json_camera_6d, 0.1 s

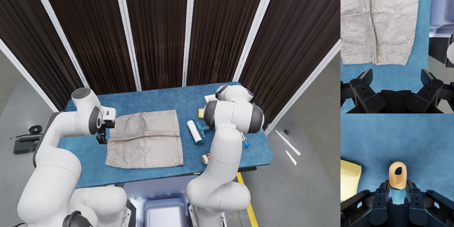R 300 78 1334, -47 62 63, 32 79 -53, 30. L -326 108 997, 2 56 83, 9 82 -56, 85. Camera 1181, 0 -56 -83
{"right": {"position": [0.300, 0.078, 1.334], "rotation": [0.822, 0.050, 0.568, 0.318, 0.787, -0.529], "gripper": 0.030}, "left": {"position": [-0.326, 0.108, 0.997], "rotation": [0.996, -0.081, 0.037, 0.088, 0.821, -0.564], "gripper": 0.085}}

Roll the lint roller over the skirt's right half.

{"right": {"position": [0.275, 0.058, 1.284], "rotation": [0.855, 0.105, 0.508, 0.235, 0.794, -0.560], "gripper": 0.000}, "left": {"position": [-0.326, 0.108, 0.997], "rotation": [0.996, -0.081, 0.037, 0.088, 0.821, -0.564], "gripper": 0.085}}
